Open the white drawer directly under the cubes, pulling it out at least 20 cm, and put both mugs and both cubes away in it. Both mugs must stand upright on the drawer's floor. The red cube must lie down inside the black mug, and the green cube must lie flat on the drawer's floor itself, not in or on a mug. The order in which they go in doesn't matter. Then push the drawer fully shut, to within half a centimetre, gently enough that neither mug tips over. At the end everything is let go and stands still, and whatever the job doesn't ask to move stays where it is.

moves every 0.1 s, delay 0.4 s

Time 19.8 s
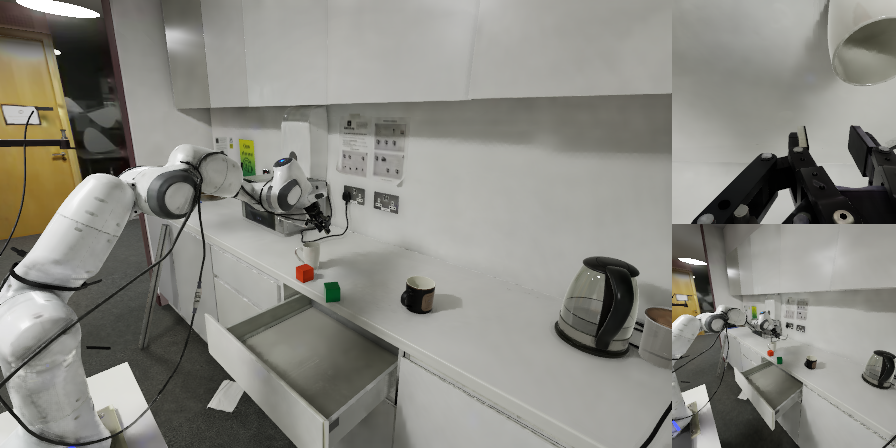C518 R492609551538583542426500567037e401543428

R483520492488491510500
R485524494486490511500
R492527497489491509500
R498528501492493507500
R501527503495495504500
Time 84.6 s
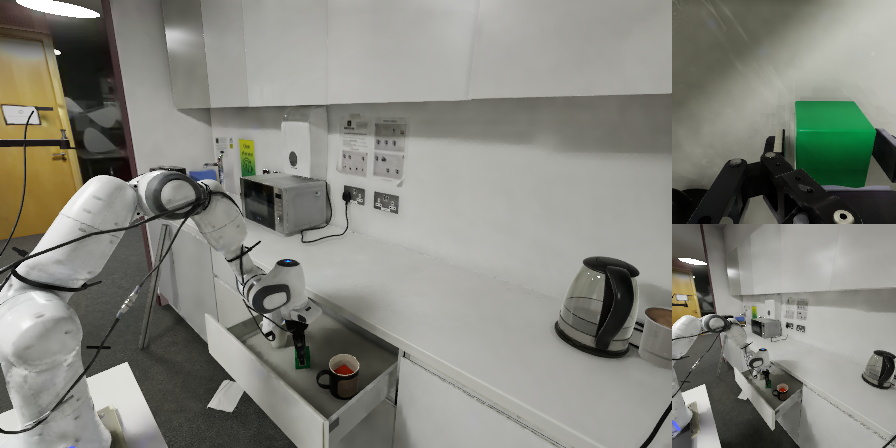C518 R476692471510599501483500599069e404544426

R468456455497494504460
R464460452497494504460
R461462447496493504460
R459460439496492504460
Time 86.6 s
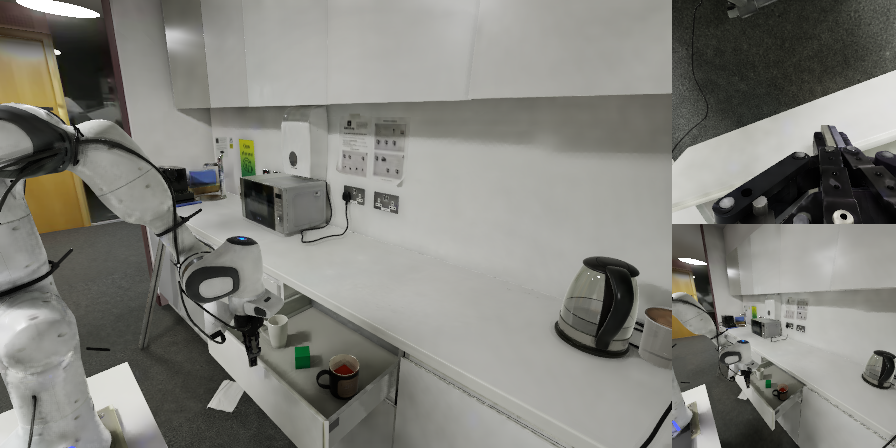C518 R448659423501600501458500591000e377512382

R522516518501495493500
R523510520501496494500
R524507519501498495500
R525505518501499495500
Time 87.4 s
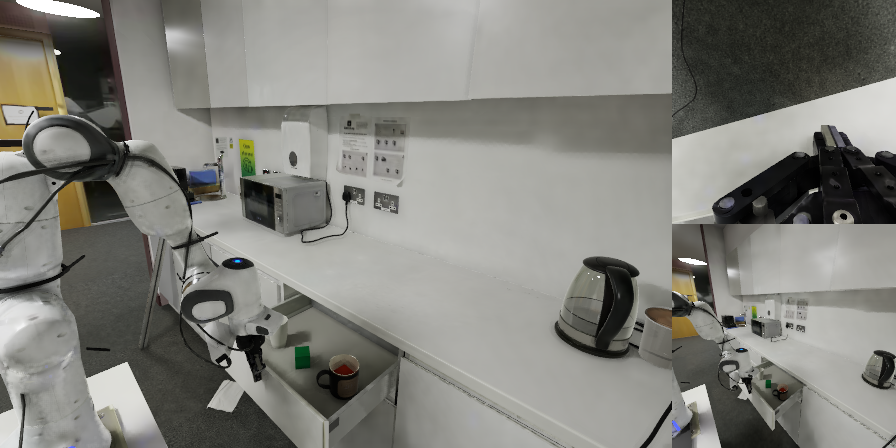C518 R451671425506600504451499587000e385516394

R549503541505498489500
R551503542506498489500
R551503542506498489500
R548503540506498489500
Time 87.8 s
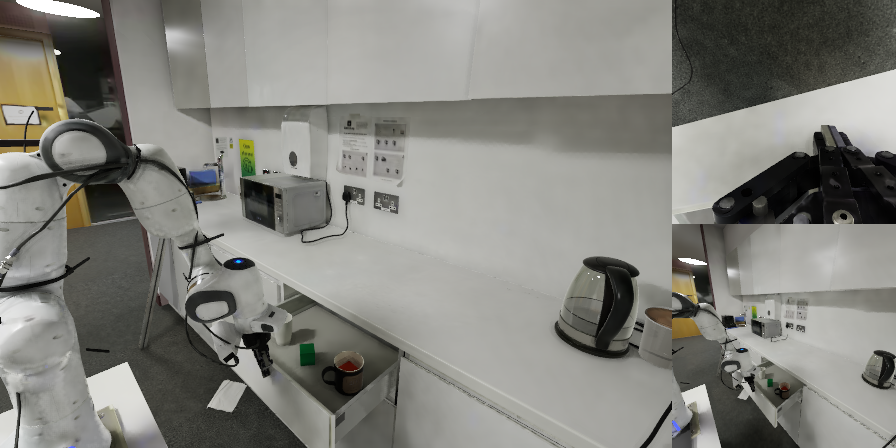C518 R457671431513599508449500586000e389518398

R549503541506498489500
R550503541507498489500
R548503540507498489500
R549503541507498489500
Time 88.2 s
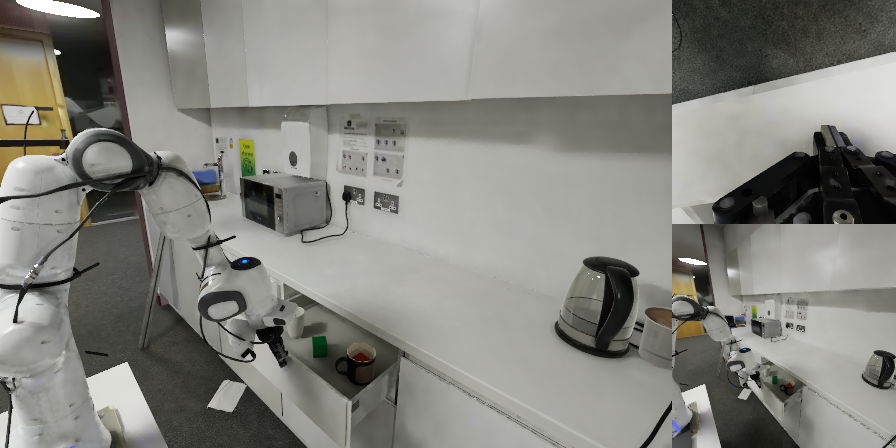C518 R467672441522597514447500585000e395522402

R550503542507498488500
R548503541506498489500
R549503542507498489500
R550503543507498488500
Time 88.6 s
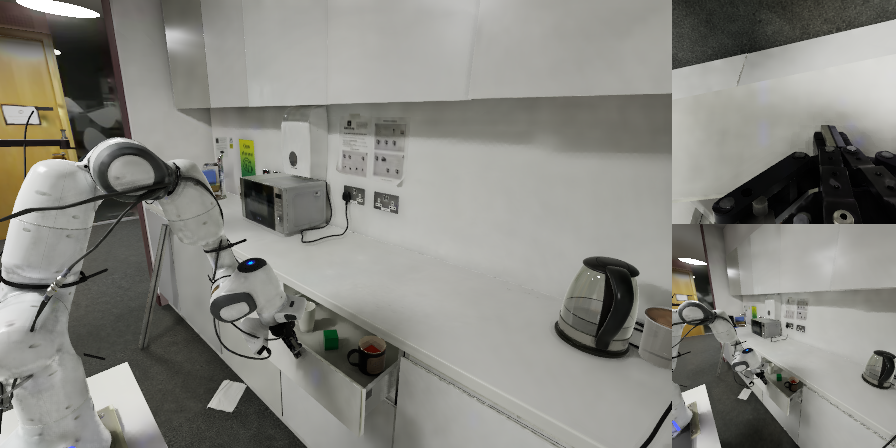C518 R477672450530593520445500584000e402527404

R548503542507498489500
R547503542506498491500
R546503541504498493500
R537503532503499495500
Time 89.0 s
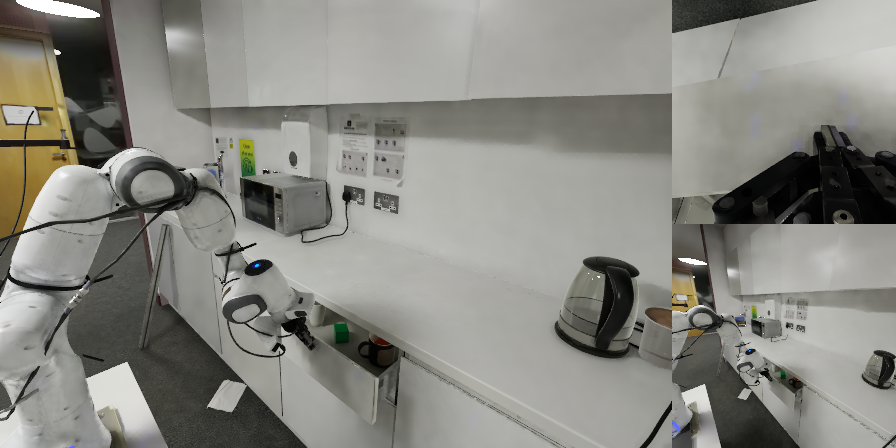C518 R487672460538589526444500583000e408532407

R534504531502499496500
R531505528
R527506525
R525506524
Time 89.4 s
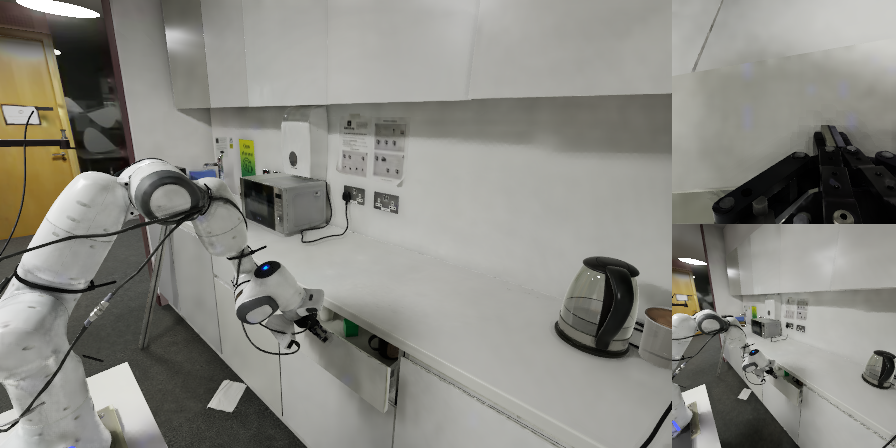C518 R496671469544585531443500582000e413538409

R523506522
R520506519
R516506516
R515506514
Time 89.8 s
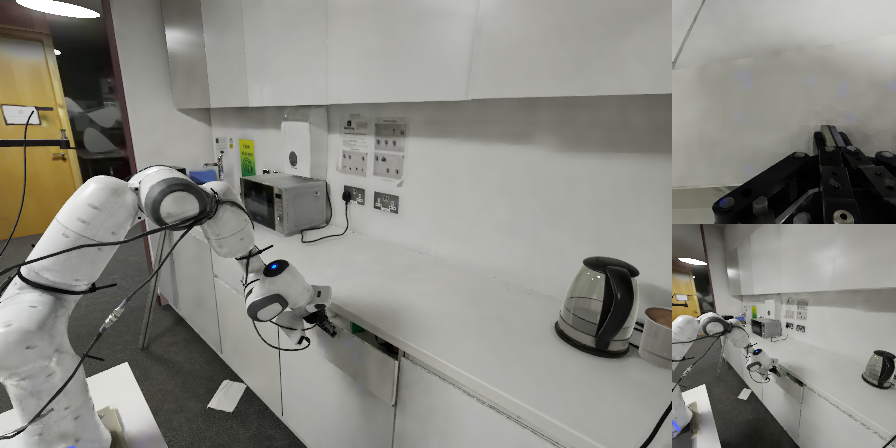C518 R503671475546583532442500582000e415542412

R514506514
R514506514
R515506514
R515506514
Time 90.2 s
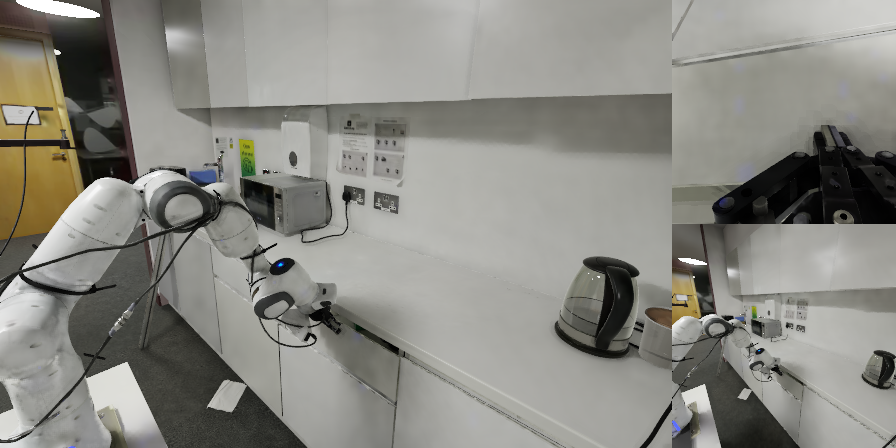C518 R506671478546583532442501581000e415544414

R514505515
R514505515
R514505515
R514504515
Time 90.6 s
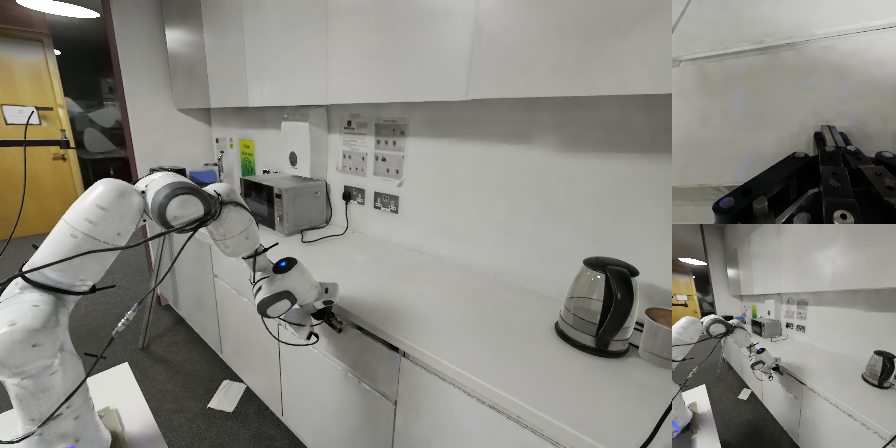C518 R507671479545583532441501581000e415545415

R514504515
R514505515
R514504515
R514504515
R504498506501502500540
R495491496501502500540
R488486490501502500540
R477480483501501500540
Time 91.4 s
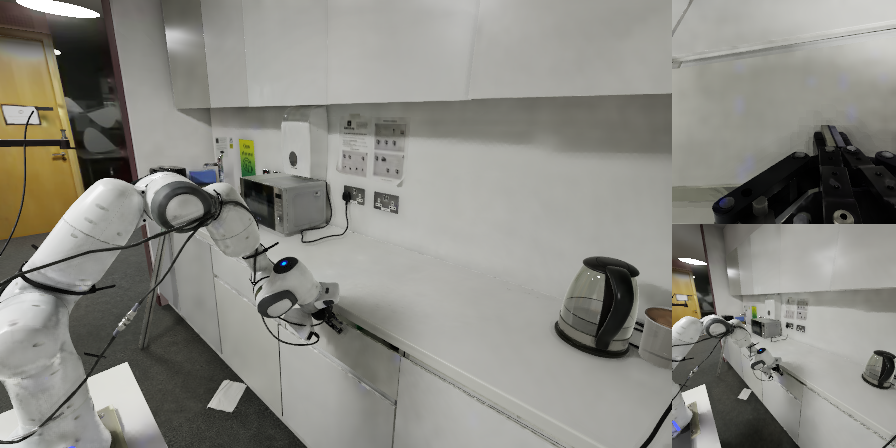C518 R507671479545584532441501581000e415545416

R468478477501501501540
R464479472501500501540
R469484477500500501540
R472487479500499501538
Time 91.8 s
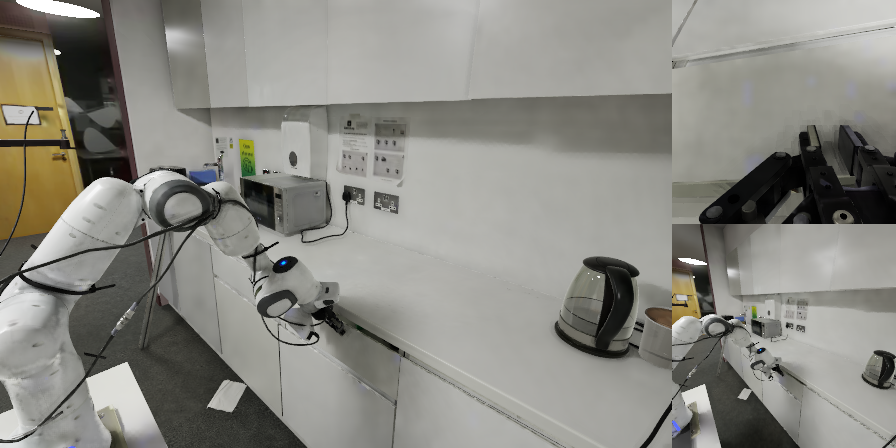C518 R507670477546583531442501581026e414543414

R475489483499499501528
R477491485499499500519
R480492487499499500510
R482493489
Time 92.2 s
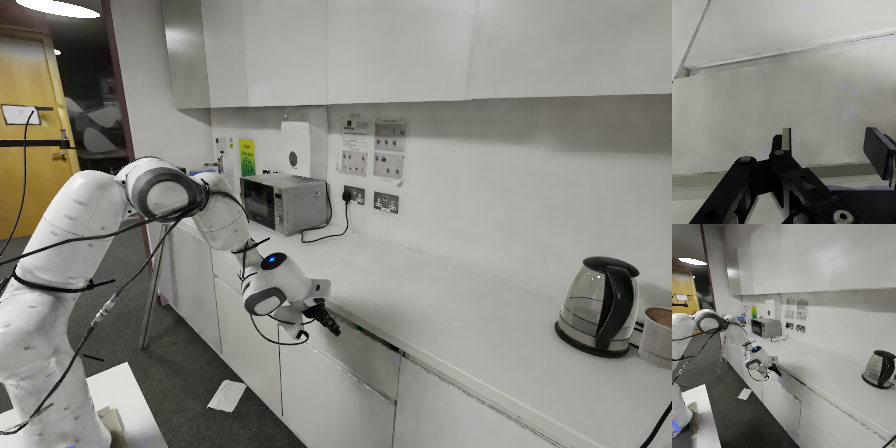C518 R501664471546583532443500582064e411536409

R484494491
R486494491
R487495492
R487495493
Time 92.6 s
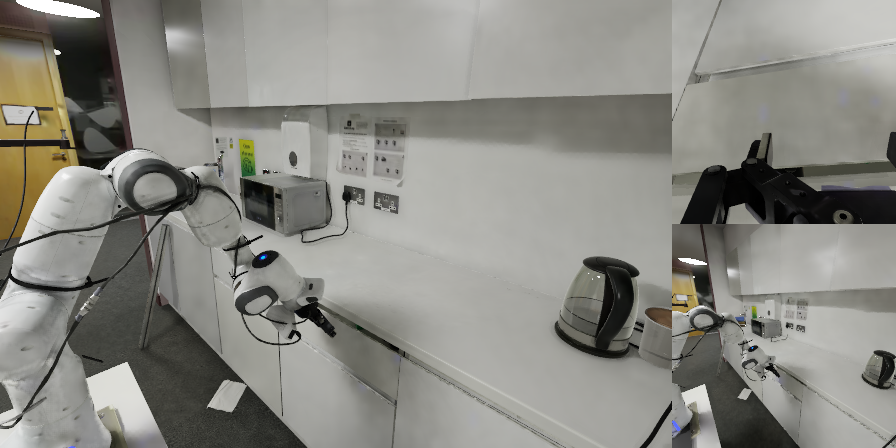C518 R497661467546583531443501582087e408532406

R488496494
R490497496
R492498498
R493499499
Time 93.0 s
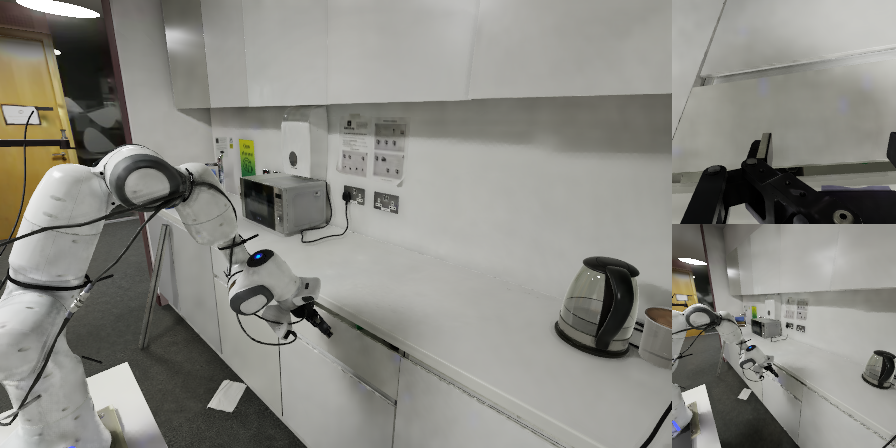C518 R494660464546583531443501582087e407530404

R494499500
R495500500
R497500500
hold
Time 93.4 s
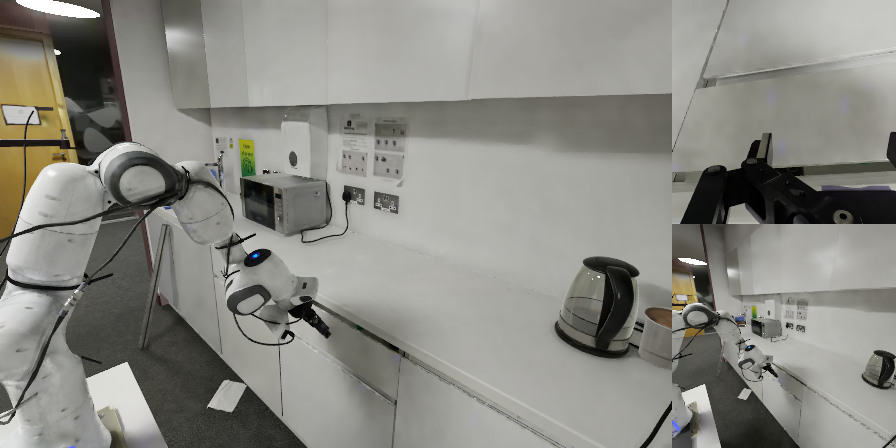C518 R493659463546583531442501582087e406529403

hold
hold
hold
hold
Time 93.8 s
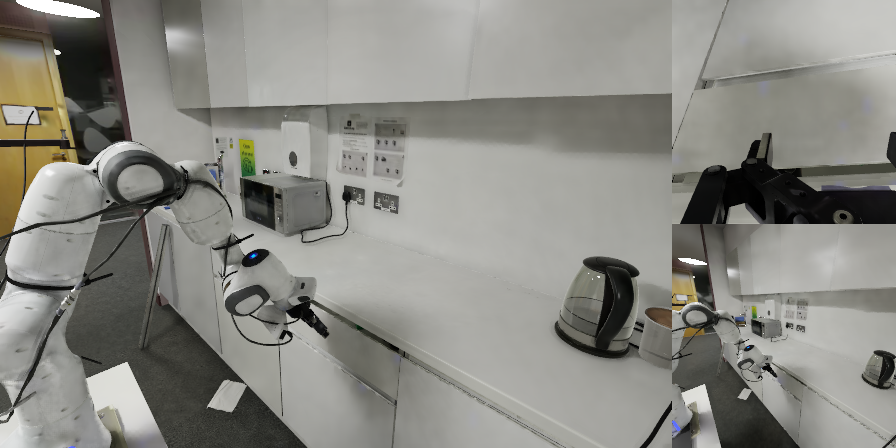C518 R492659463546583532442501581087e405528402

hold
hold
hold
hold
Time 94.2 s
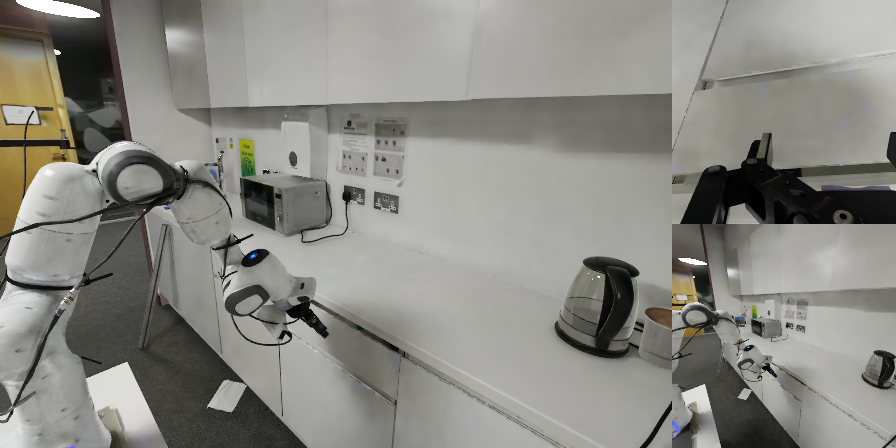C518 R491659463546583532442501582087e405528402

hold
hold
hold
hold
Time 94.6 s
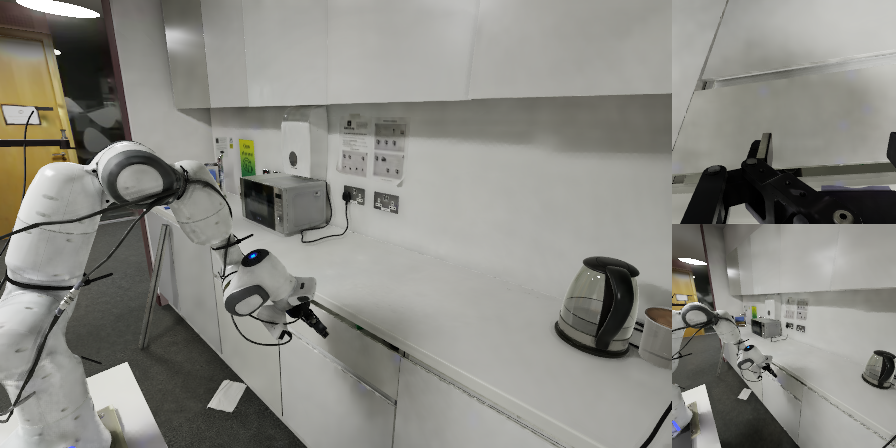C518 R491659463546583532442501582087e405528402

hold
hold
hold
hold
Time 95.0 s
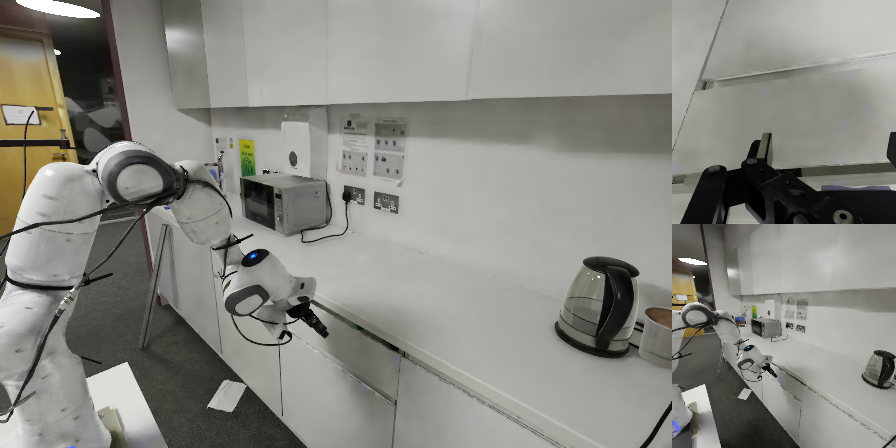C518 R491659463546583532442501582087e405528402

done
